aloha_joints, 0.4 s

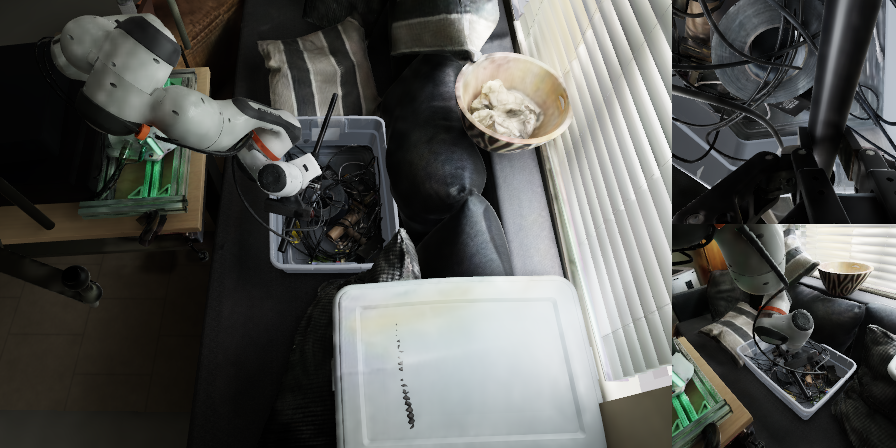R joints -72 49 37 -138 10 169 -124, 415 -118 -106, 18 49 -85, -94 33 -1, 25. Camera 472 -891 1128, 2 45 -89, 100 -6 -1
[-1.255, 0.858, 0.640, -2.416, 0.180, 2.942, -2.163, 0.28]

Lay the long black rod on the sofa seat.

[-1.243, 0.855, 0.640, -2.396, 0.200, 2.921, -2.149, 0.00]
